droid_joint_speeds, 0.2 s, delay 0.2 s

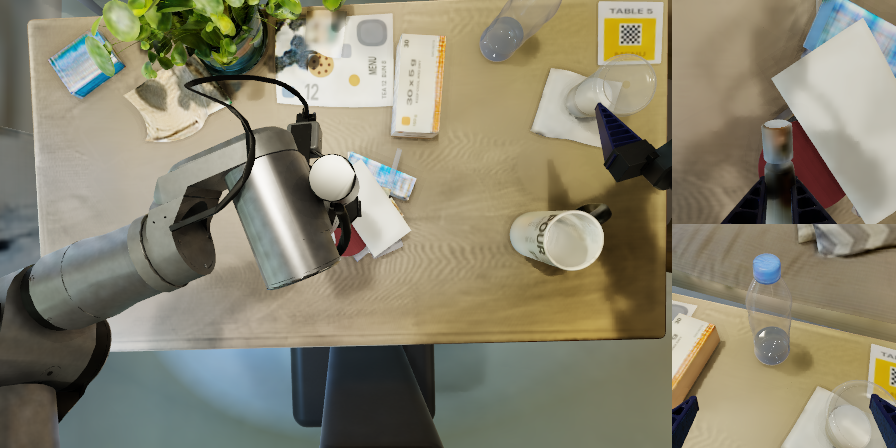R joints 0 -49 -14 -127 -50 60 -86, 450 -324 264, 81 20 -55, 27 -96 4, 103. L joints -60 36 -56 -101 63 91 19, 329 57 115, 2 -9 -100, 3 -100 9, 16. Camera 333 25 699, -5 2 -100, -3 -100 -2

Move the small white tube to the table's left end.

[0.00, 0.00, 0.00, 0.00, 0.00, 0.00, 0.00, 0.00, 0.11, 0.24, 0.03, -0.15, 0.00, -0.04, 0.11, 0.91]
